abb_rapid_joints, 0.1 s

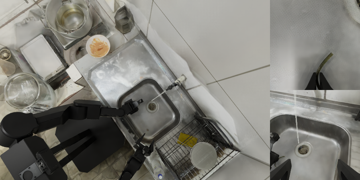R joints -3 37 16 -114 -36 -7 37, 441 -231 275, 86 31 -42, 34 -94 0, 64. L joints 31 7 -48 48 28 33 -51, 493 -14 15, 36 -3 -93, -11 -99 -1, 5. Camera 489 -26 1287, 6 8 -99, 81 -58 0
T_ROB_R: MoveAbsJ [-3.2,37.5,16.4,-113.7,-36.1,-7.5,37.0], vmax, fine, tool0;
T_ROB_R: g_MoveTo 63.8;
T_ROB_L: MoveAbsJ [30.8,6.6,-48.1,48.1,28.5,32.7,-50.9], vmax, fine, tool0;
T_ROB_L: g_MoveTo 4.8;

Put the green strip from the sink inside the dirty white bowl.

T_ROB_R: g_MoveTo 65.0;
T_ROB_L: MoveAbsJ [31.1,5.8,-49.6,50.8,29.1,34.6,-51.8], vmax, fine, tool0;
T_ROB_L: g_MoveTo 0.0;
